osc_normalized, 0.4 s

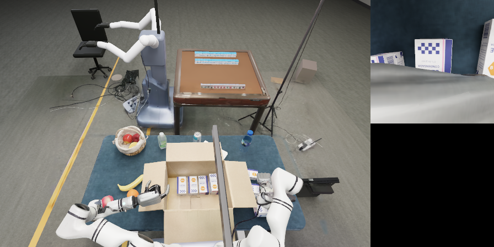R 379 -425 96, -13 13 -98, 98 -13 -15, 83, tips -28 80 131, -43 150 141, -39 72 81, -50 83 67, -67 79 58. L 320 188 309, 80 -27 -53, -30 -95 4, 87, tips 27 74 134, 48 149 144, 39 75 76, 52 82 65, 66 79 53. Camera -119 77 1277, 66 -3 -75, -3 -100 1

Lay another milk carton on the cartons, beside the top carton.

[-0.002, -0.007, -0.142, 0.003, 0.004, -0.002, -0.70, 0.000, 0.000, 0.000, 0.000, 0.000, 0.000, 0.000, 0.000, 0.000, 0.000, 0.000, 0.000, 0.000, 0.000, 0.000, 0.000, 0.000, 0.000, 0.000, 0.000, 0.000, -0.80, 0.000, 0.000, 0.000, -0.001, 0.006, -0.001, 0.000, 0.000, 0.000, 0.000, 0.000, 0.000, 0.000, 0.000, 0.000]
